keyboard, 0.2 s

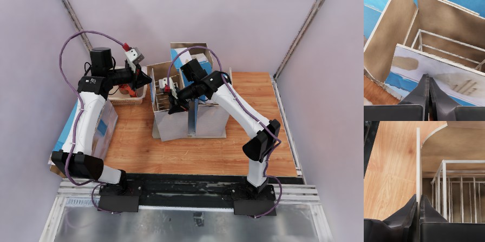R -62 656 434, -82 55 -15, -19 -2 98, 3. L -143 577 537, 80 34 49, 52 1 -86, 0. Camera 952, -2 86 51, 100 2 0

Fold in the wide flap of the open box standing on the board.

R> x3 L> d17 f12 w3 k2 j3
